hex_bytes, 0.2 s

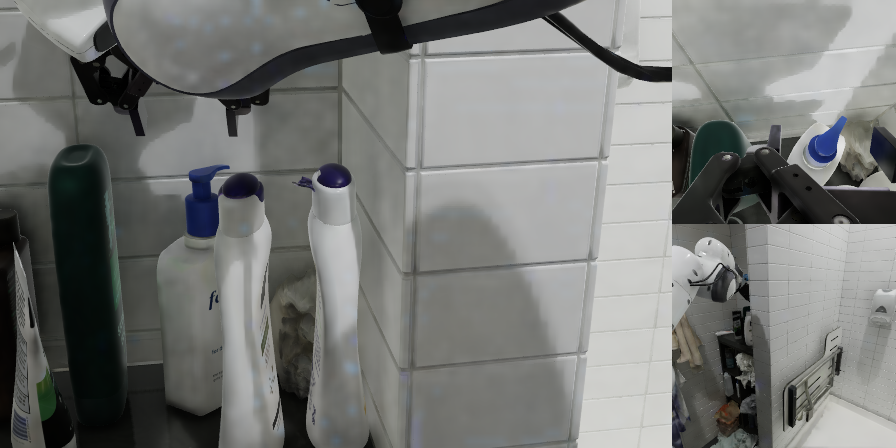R -118 211 745, -2 77 63, 100 1 2, 69. Camera 459, 0 37 93, 100 0 0

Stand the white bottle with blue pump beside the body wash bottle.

7CF8128397F17BD80538D
